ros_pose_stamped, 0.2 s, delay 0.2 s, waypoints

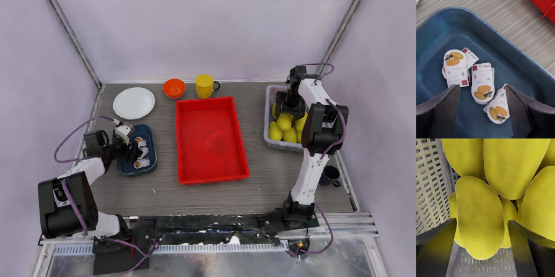R 419 -392 89, 25 -8 -97, -28 -96 0, 64. L 343 266 79, 65 -55 -53, -65 -76 0, 58. Camera -162 21 923, 52 -6 -85, -11 -99 0
right_pose: {position: {x: 0.4187, y: -0.3918, z: 0.0893}, orientation: {x: 0.981, y: -0.140, z: 0.130, w: 0.020}}
right_gripper: {position: 0.0642}
left_pose: {position: {x: 0.3434, y: 0.2656, z: 0.0793}, orientation: {x: 0.821, y: -0.301, z: 0.456, w: 0.165}}
left_gripper: {position: 0.0577}

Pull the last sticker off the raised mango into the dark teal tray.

right_pose: {position: {x: 0.4060, y: -0.4109, z: 0.1954}, orientation: {x: 0.960, y: -0.134, z: 0.242, w: 0.037}}
right_gripper: {position: 0.0876}
left_pose: {position: {x: 0.3521, y: 0.2326, z: 0.1424}, orientation: {x: 0.778, y: -0.337, z: 0.484, w: 0.215}}
left_gripper: {position: 0.0581}
